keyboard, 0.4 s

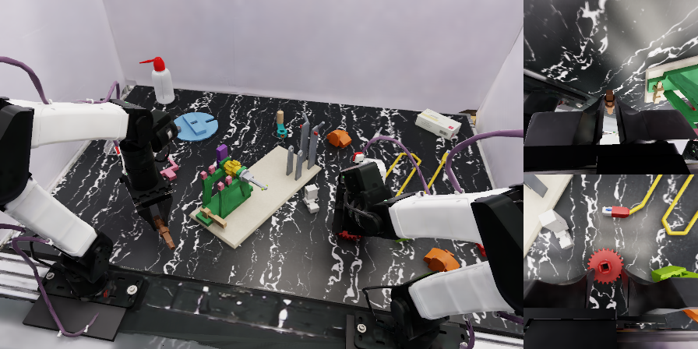R 206 687 562, 5 69 72, 100 2 -10, 55. L -223 657 547, 0 100 -1, 86 1 51, 19. Camera 716, 0 69 72, 100 0 0

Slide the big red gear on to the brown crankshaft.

L> x19
